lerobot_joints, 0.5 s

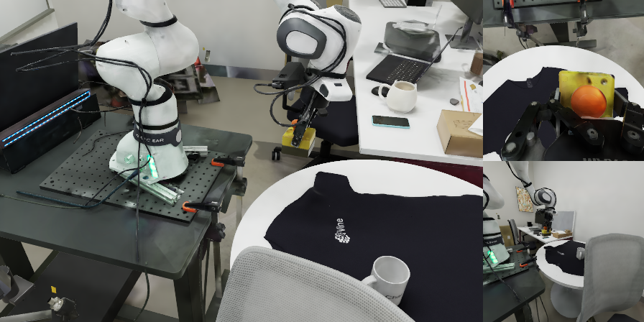R joints -38 -9 50 -147 7 128 10, 370 75 262, -23 -5 -97, 7 100 -7, 76. Camera 517 -877 907, -24 76 -61, 95 31 0
{"j1.pos": -38.2, "j2.pos": -8.9, "j3.pos": 50.2, "j4.pos": -147.5, "j5.pos": 7.5, "j6.pos": 128.3, "j7.pos": 10.0, "grip.pos": 86}

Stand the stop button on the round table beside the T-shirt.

{"j1.pos": -20.3, "j2.pos": 29.9, "j3.pos": 47.0, "j4.pos": -118.2, "j5.pos": -20.8, "j6.pos": 124.7, "j7.pos": 35.4, "grip.pos": 41}
